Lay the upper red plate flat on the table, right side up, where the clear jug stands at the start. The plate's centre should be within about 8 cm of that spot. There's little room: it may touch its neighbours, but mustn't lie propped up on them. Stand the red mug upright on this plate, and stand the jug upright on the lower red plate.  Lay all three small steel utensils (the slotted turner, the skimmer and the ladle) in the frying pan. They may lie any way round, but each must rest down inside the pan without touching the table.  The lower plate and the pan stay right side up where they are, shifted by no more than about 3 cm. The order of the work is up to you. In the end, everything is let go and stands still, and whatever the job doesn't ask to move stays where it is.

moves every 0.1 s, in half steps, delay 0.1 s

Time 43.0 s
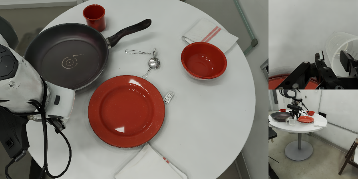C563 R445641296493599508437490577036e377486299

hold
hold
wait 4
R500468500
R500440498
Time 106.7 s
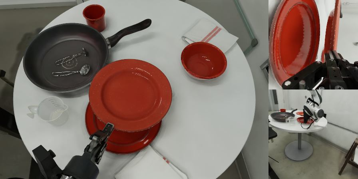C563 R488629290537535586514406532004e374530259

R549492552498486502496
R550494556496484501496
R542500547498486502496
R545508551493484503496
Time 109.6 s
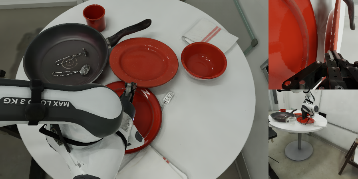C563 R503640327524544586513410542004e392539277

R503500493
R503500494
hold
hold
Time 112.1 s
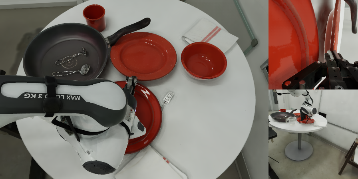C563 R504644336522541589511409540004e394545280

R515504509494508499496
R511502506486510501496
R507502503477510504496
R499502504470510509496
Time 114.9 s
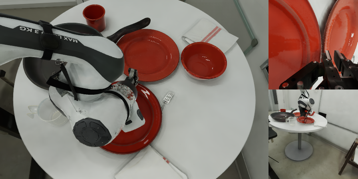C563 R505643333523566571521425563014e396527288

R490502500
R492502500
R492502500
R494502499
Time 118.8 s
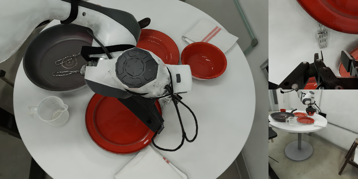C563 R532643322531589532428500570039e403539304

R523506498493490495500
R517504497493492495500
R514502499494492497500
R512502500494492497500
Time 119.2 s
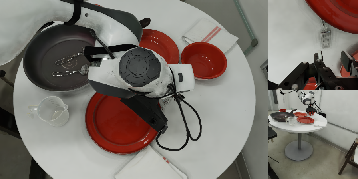C563 R533644322532590531427502568039e404541305

R512502500494492497500
R512502502495494495500
R510502502
R506500501
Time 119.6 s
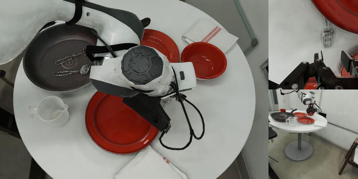C563 R534644322532590530425505566039e404543306

hold
hold
hold
hold
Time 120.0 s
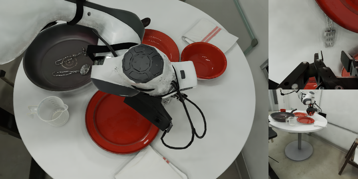C563 R535644322532590529424506565039e404543307

hold
hold
R500516502
R502530502502498498500
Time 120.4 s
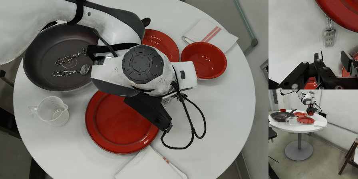C563 R535644322532590530425506566039e404544307

R504540503502496498500
R506542501
R507538505
R509528508
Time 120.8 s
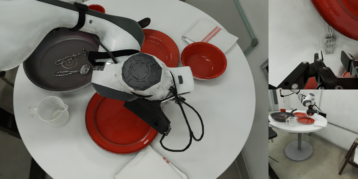C563 R534650322532590530424506565039e404548307

R508522510
R508514510
R506512509
R505512507
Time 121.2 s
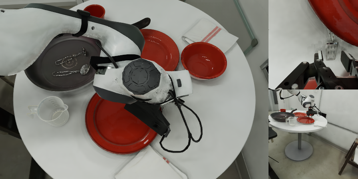C563 R535653322533590530424506564039e404553309

R503512507
R503510507
R501506506
R501502506
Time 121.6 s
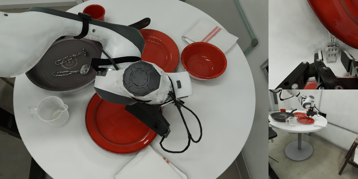C563 R535655322533590530424506564039e403555310

R501500506502498500461
R500500508502498502461
R500500508504498503463
R499502506502500500474
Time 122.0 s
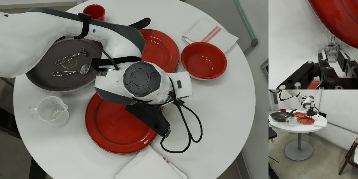C563 R535655322533590530423506564023e403556310

R502502502502500500480
R500502500500500500480
R500502500500500500480
hold
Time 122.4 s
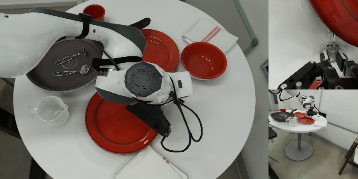C563 R536655323532589531423505564020e403557310

hold
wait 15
R504498499497498493490
R512492500492494486490
R526490501489486473490
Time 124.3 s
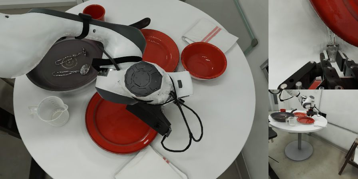C563 R536655323533589531423507564020e403557310

R536488501484480464490
R544476502486480465490
R548464503488482467490
R534438502495492483490
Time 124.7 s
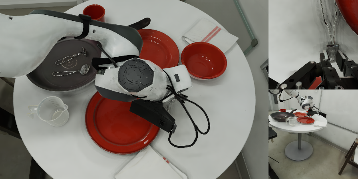C563 R540654324542586528419521555020e403558311

R522414502499502496490
R495392505504512509490
R467378514510520520490
R440390517509524526490
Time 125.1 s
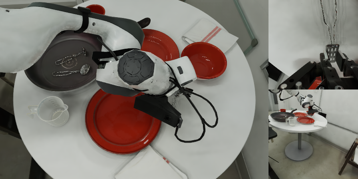C563 R544646326546584529420525555020e404553311

R419408511509524526490
R425440498506520522490
R437462486503514515490
R457478480502512509490
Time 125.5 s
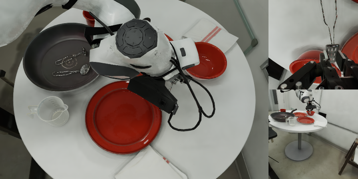C563 R538635331540587529423515561020e404537309

R471482480501510504490
R482482486502510502490
R490478490502508500490
R491480494502506500490
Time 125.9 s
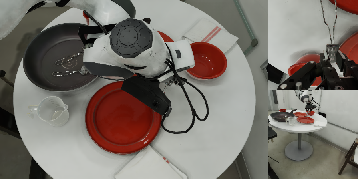C563 R535635329538588528424513564020e403532307

R490486498
R492496500
R493504503
R497508504
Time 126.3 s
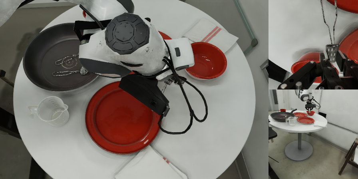C563 R534632328539588528425512565020e402528307

R502506502
R506504501
R506502501
R508500500
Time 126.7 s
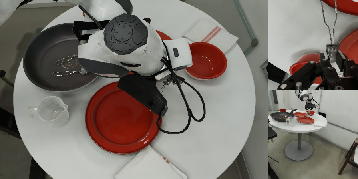C563 R533633328538588528425512565020e402528307

R508500500
R508500500
R508500500
R506500501
R506502501
R506504501
R504504503
R504504503
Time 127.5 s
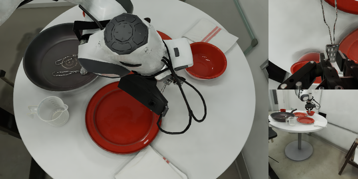C563 R533632328539588528425512565020e402528306

R501504504
R501502504
R501500504
hold
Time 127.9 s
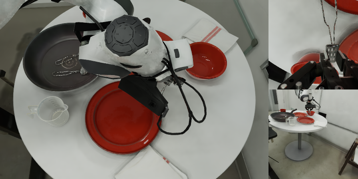C563 R534633328539588528426512566020e402528307

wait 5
R471502513500502502490
R446502528500506502490
R443502530500506502490
R424496537500510502490
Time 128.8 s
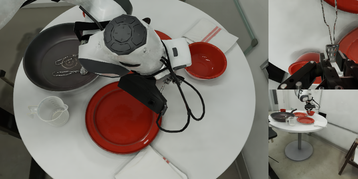C563 R532634330539588528425512565020e402528307

R409488538499514504490
R393482539499516504490
R407480527499514504490
R400480524499514506490
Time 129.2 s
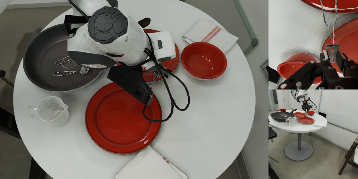C563 R525635338540587528427512567020e401522308

R396482523499516506490
R387484526499518506490
R405484517499516504490
R401484518497516504490
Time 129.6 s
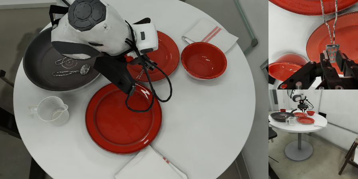C563 R515635344540588527429510570020e399514310

R399482518497518504490
R388482522497520504490
R408482513497516504490
R403480516497516504490
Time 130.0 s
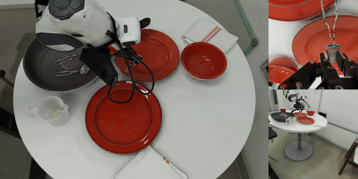C563 R505636350540588526432510573020e397508313

R401480516497518504490
R390482520497520504490
R410482512498516502490
R406480513498516502490
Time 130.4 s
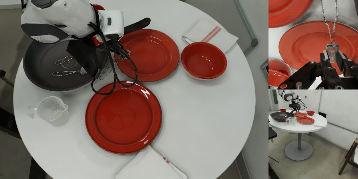C563 R495636356540588524435509576020e394503317

R404478512498518502490
R393480516500520502490
R413480508498518502490
R408480511498516502490
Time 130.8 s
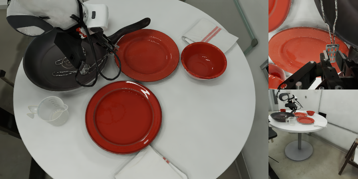C563 R484636361540589523439508579020e392499322

R406478511498518502490
R397478517498520502490
R415478508498516500490
R411478510498516500490
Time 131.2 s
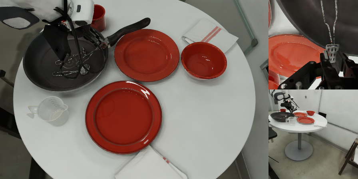C563 R474636367540589521442507581020e390496327

R409478509500518500490
R398480511500520502490
R418480503498516500490
R415486508498516500490
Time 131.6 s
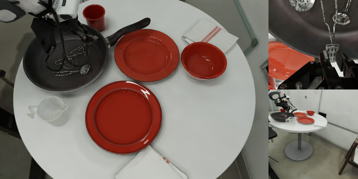C563 R464636373541589520446506584020e387493333

R415494508498516500490
R406502511498518500490
R411522510498520500490
R422534506498520500490
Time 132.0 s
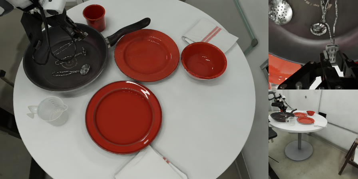C563 R454638378541590518449505586020e385493339

R437544498500518498490
R453546491498516498490
R469532482498514498490e509524528
R479528480498512498490
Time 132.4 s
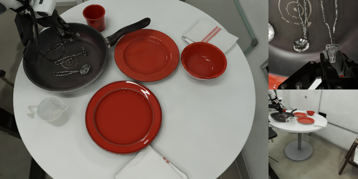C563 R445644382541590517453505588020e386497344

R489520482499510496490
R494518487501508496490
R498518487501508496490
R500518488501506496490e505516519
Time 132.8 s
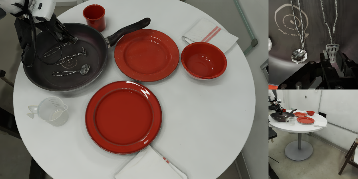C563 R443649381540590515455505589020e388500347

R500516488501506496490e502516521
R498514487501506496490
R498514489501506496490
R498506491501504496490
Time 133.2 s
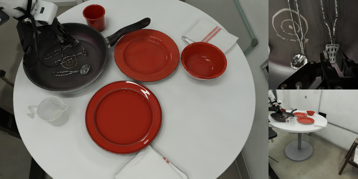C563 R443652381540590515456505589020e389502349

R500502490501504496514
R500496490501504496514
R498496487501506496514
R498496487501506496507
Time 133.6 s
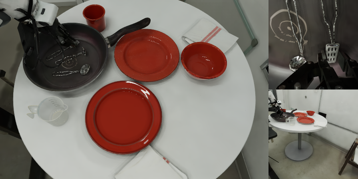C563 R443653381541590515455506589031e389504349

R498496489501506496500
R496496491
R493496493
R491496492
